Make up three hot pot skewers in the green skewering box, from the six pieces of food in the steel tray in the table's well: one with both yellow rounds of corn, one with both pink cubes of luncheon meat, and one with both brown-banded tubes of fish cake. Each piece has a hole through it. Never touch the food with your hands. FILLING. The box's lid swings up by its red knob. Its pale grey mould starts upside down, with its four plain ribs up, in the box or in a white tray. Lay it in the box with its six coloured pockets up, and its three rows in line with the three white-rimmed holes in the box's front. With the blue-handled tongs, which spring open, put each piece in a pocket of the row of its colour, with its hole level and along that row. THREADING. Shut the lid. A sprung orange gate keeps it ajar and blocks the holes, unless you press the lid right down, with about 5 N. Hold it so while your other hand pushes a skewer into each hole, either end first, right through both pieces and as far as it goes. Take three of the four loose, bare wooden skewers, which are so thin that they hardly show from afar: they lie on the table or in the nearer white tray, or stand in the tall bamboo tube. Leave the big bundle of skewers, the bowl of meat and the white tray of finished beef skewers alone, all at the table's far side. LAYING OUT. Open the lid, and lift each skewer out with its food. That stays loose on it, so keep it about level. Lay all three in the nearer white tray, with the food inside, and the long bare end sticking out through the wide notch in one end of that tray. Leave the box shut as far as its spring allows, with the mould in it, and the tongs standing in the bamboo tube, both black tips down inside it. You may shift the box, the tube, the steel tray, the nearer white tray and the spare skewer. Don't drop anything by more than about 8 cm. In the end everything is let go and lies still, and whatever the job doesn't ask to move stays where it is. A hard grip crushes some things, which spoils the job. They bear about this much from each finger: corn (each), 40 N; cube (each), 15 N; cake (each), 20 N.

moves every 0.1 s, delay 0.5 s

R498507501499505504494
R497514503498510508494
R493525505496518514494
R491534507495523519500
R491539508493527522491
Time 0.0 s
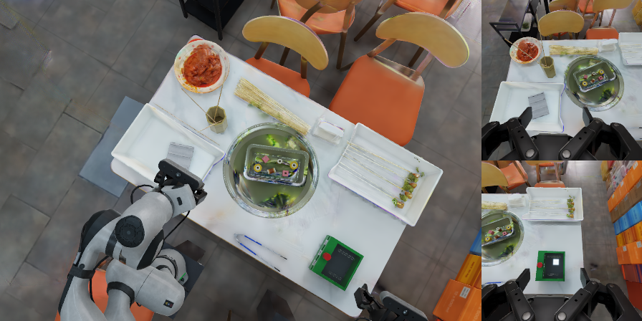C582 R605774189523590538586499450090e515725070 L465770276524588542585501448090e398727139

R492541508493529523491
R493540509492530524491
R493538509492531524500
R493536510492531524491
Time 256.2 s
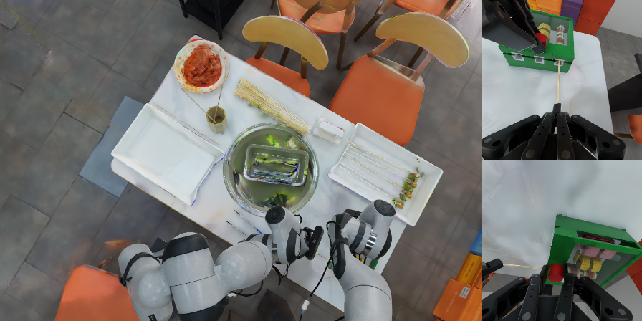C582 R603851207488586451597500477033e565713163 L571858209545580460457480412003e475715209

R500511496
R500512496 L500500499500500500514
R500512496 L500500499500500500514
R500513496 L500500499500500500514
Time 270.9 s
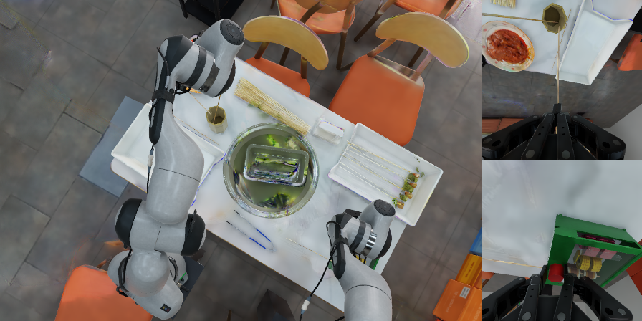C582 R603851207488586451597500477033e565713163 L452770351449586498476483404003e454717238

R500511496 L547540429496498481498
R500511496 L546542431496498482498
R500511496 L545543431496498482498
R500511496 L545543431496497482498
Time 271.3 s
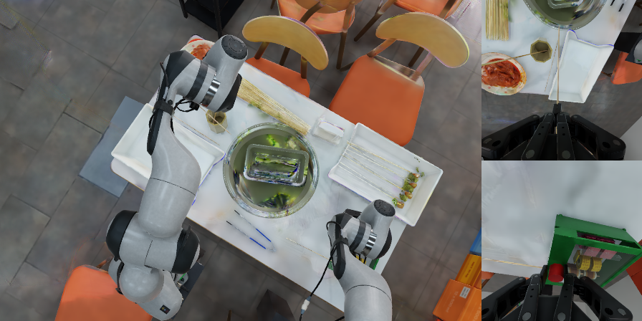C582 R603851207488586451597500477033e565713163 L465778335462592491473479406003e451711230

R500511496 L544542432496497482498
R500511496 L544541432495497482498
R500511496 L544540432495497483498
R500511496 L543539433496497483498
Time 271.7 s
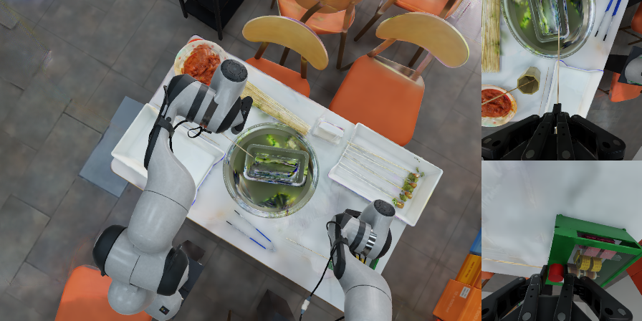C582 R603851207488586451597500477033e565713163 L478789318477596484469478408003e446706221

R500511496 L543539434496497483498
R500512496 L542538434496497483498
R500512496 L541538435495498483498
R500512496 L540538436495498483498
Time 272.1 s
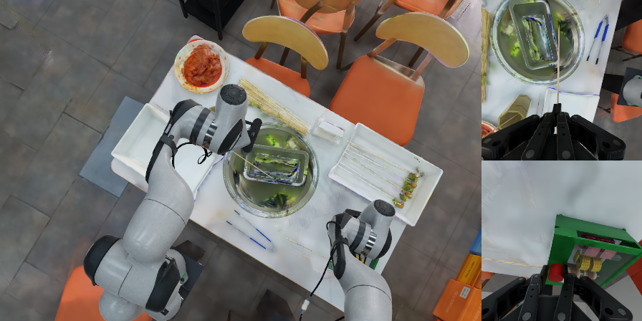C582 R603851207488586451597500477033e565713163 L491803301492597478465476409003e442703214

R500512496 L539539438496499483498
R500512496 L537541440496498484498
R500512496 L536544442496498485498
R500512496 L534547445496498486498
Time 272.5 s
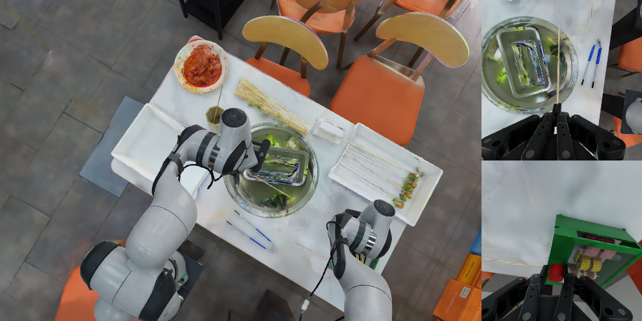C582 R603851207488586451597500477033e565713163 L505816284507596471462476411003e441702210

R500512496 L534551448496498487498
R500512496 L532553452496498488498
R500512496 L531554454496498489498
R500512496 L526549462497498491498
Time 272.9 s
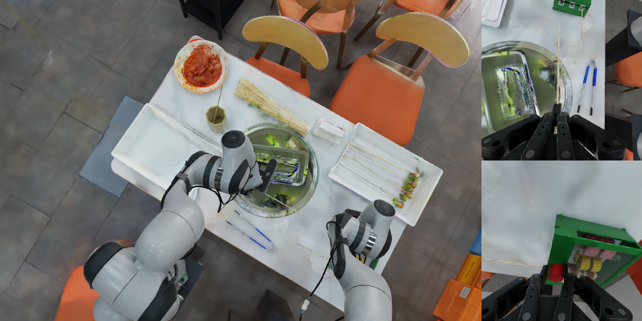C582 R603851207488586451597500477033e565713163 L517828267522591465458476412003e443702209

R500512496 L522544468498498493498
R500513496 L518536478499498496498
R500513496 L517530485500497498498
R500513496 L518520491501497499498
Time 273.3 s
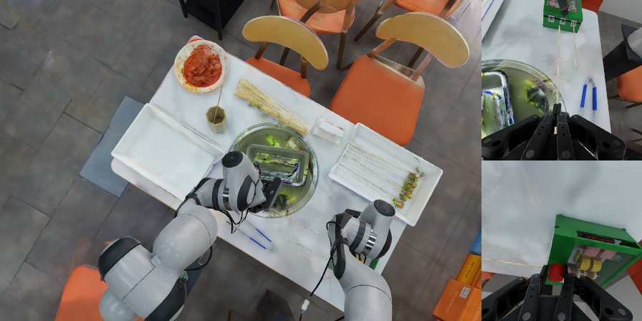C582 R603851207488586451597500477033e565713163 L529841251536584460454478414003e449704211

R500513496 L518514493501497500498
R500513496 L513508495501497500498
R500513496 L508504498501497500498
R500513496 L503502499501497501498
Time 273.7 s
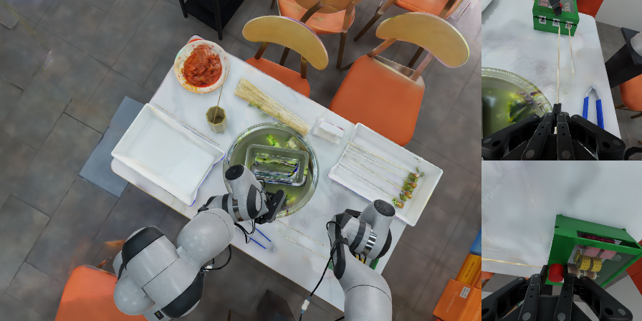C582 R603851207488586451597500477033e565713163 L536854240542580456452478415003e459708215

R500513496 L500502500501497501498
R500513496 L499502500501496501498
R500513496 L499502499501497501498
R500513496 L499502498501497501498
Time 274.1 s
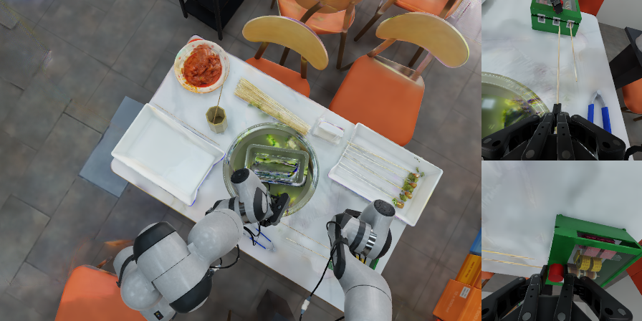C582 R603851207488586451597500477033e565713163 L540858238542579456452479415003e463710217

R500513496 L498501497
R500513496 L497501498
R500513496 L496500499
R500513496 L497499500
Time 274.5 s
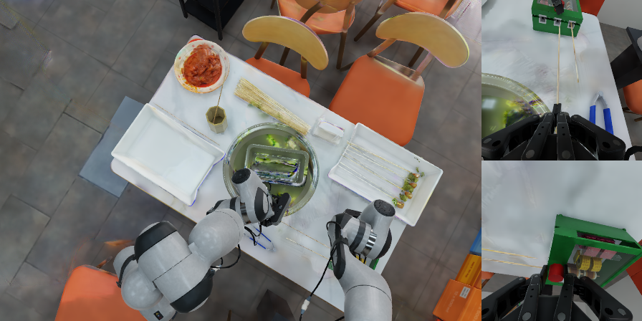C582 R603851207488586451597500477033e565713163 L541858239543579457452479415003e464711217

R500513496 L498498500
R500513496 L500497500
R500513496 L500497500
R500514496 L500497500
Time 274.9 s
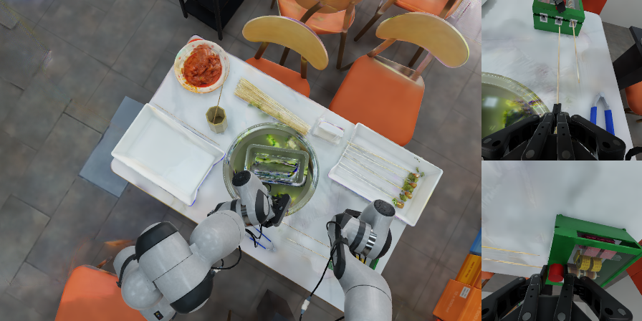C582 R603851207488586451597500477033e565713163 L541859238543580458453480414003e464711217

R500514496 L500497500
R500514496 L500497500
R500514496 L500497499
R500514496 L500497499
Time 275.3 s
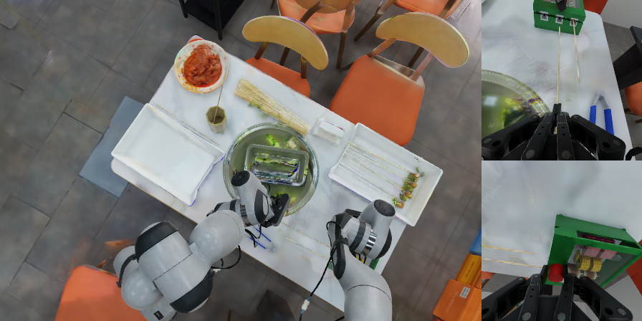C582 R603851207488586451597500477033e565713163 L541859238543580458454479414003e464711217

R500514496 L500498499
R500514496
R500514496
R500514496
R500514496
R500514496
R500514496
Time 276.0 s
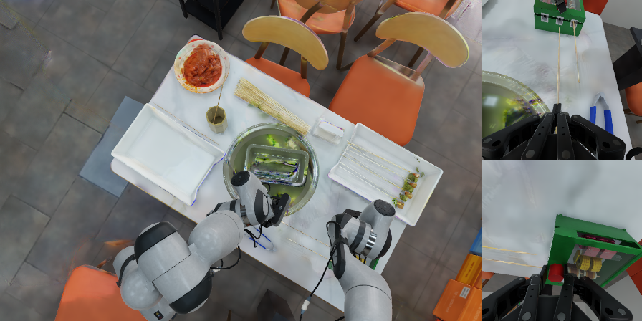C582 R603851207488586451597500477033e565713163 L541859238543580458454480413003e463710217

R500514496 L504500498
R500514496 L507501496500499500498
R500514496 L507501496
R500514496 L509501497
R500514496 L510501498
R500514496 L511502498
R500514496 L513502498
R500514496 L515502498
R500514496 L515502499
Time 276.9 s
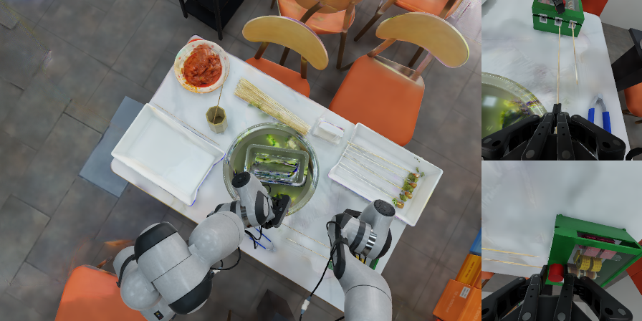C582 R603851207488586451597500477033e565713163 L542859237543580458454479414003e463710217

R500514496 L513503501
R500514496 L510504502
R500514496 L509504503
R500514496 L508505503
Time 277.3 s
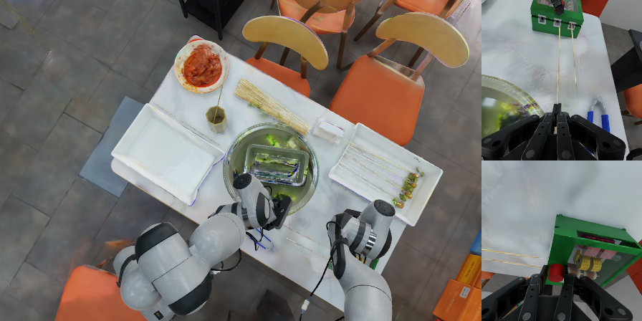C582 R603851207488586451597500477033e565713163 L543858235543580458455479414003e464710216

R500514496 L508505503
R500514496 L507505503
R500514496 L505506502
R500514496 L503506502
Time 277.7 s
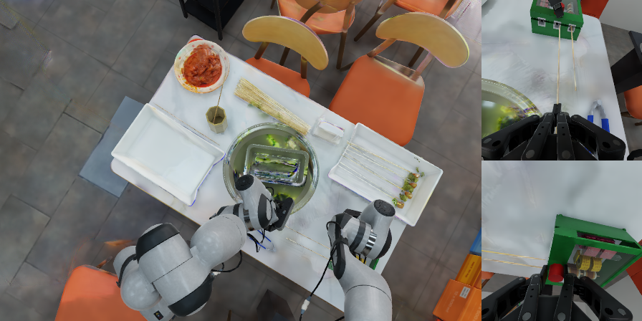C582 R603851207488586451597500477033e565713163 L544858235543580458455479413003e464710216

R500514496 L501505502
R500514496 L500503502
R500514496 L499501502
R500514496
R500514496 L499498500
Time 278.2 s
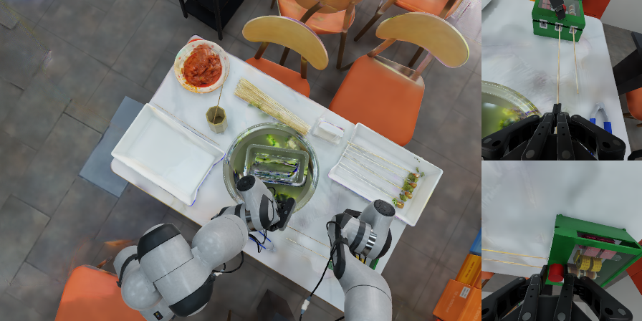C582 R603851207488586451597500477033e565713163 L546858235544580459455480413003e465711216

R500514496 L499498499
R500514496 L499498498
R500514496 L499498499
R500514496 L499498499
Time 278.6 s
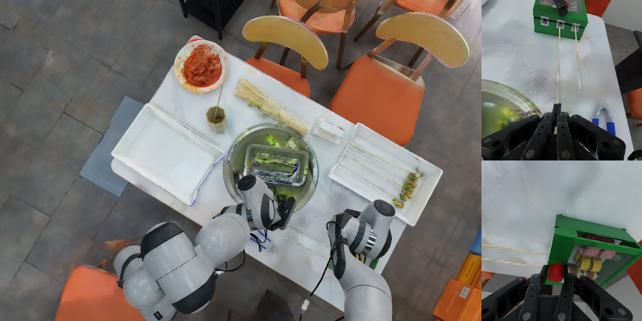C582 R603851207488586451597500477033e565713163 L547860235543580459455479413003e466712217

R500514496 L499498499
R500514496 L499498499
R500514496 L499498499
R500514496 L499498499
R500514496 L499498499
R500514496 L499498499
R500514496 L499498499
R500514496 L499498499
R500513496 L501498498
R500513496 L504499496
R500513496 L504500496
R500513496 L506501495
R500513496 L508501495
R500513496 L508502496
R500513496 L510502496
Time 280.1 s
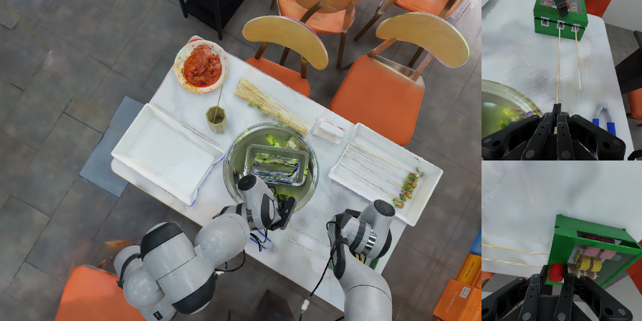C582 R603851207488586451597500477033e565713163 L547859235543580459455480413003e466712217

R500513496 L512502496
R500513496 L512503495
R500513496 L514504494
R500513496 L514504494
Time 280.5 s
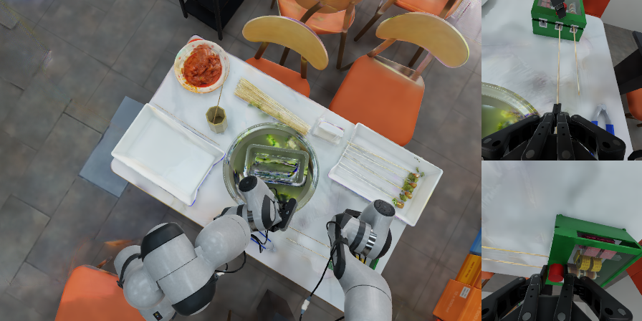C582 R603851207488586451597500477033e565713163 L548859234543580459455480413003e466712216

R500513496 L514505495
R500512496 L515505495
R500512496 L516506494
R500512496 L517506494
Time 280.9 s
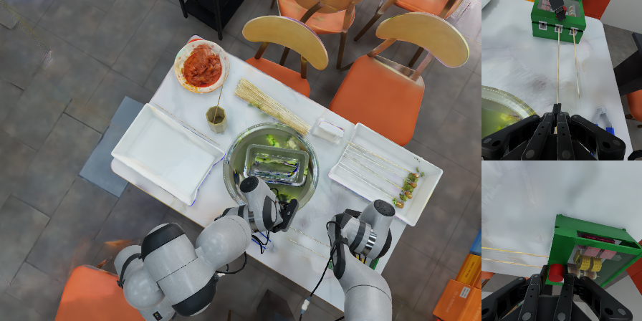C582 R603851207488586451597500477033e565713163 L549858233544580458454480413003e466712216

R500512496 L517507494
R500512496 L518507494
R500512496 L517508494
R500511496 L518508494
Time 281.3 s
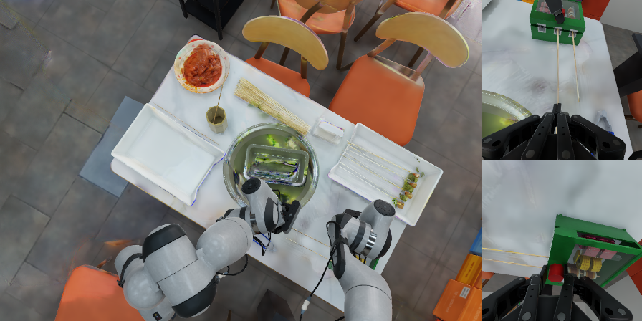C582 R603851207488586451597500477033e565713163 L551858232544580459454481413003e467712215

R500511496 L518508494
R500511496 L517508495
R500511496 L517508495
R500511496 L517508495
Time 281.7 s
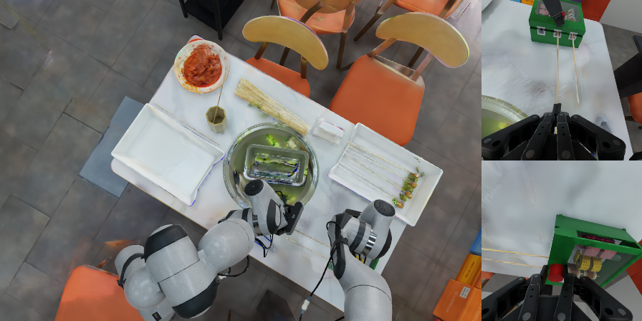C582 R603851207488586451597500477033e565713163 L553858231544580459454481413003e468712215

R500511496 L517508495
R500510496 L517508494
R500510496 L517508494
R500510496 L517508494
